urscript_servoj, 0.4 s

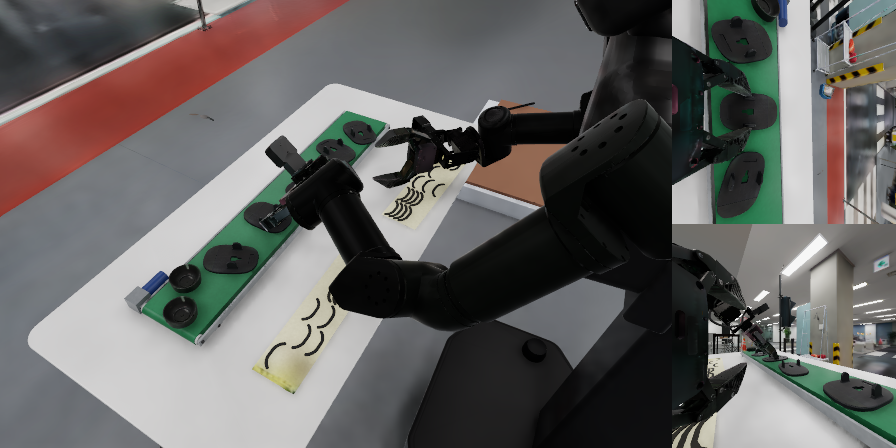R joints 9 -33 6 -94 -109 37 18, 444 -132 135, 69 72 0, 0 -1 -100, 96. L joints -40 13 -45 -77 66 42 49, 608 43 44, 67 -5 -74, -7 -100 0, 60. Camera 113 645 799, 33 -62 -72, -88 -47 0
servoj([0.1644, -0.5785, 0.1105, -1.6459, -1.9094, 0.6375, 0.3177]) # right
rq_move(0) # right
servoj([-0.6952, 0.2311, -0.7790, -1.3429, 1.1457, 0.7366, 0.8539]) # left
rq_move(94) # left

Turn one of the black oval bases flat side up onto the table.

servoj([0.1670, -0.5117, 0.1296, -1.6829, -1.8789, 0.5652, 0.2681]) # right
servoj([-0.6624, 0.2979, -0.6732, -1.4968, 1.2860, 0.7789, 0.8661]) # left
rq_move(127) # left
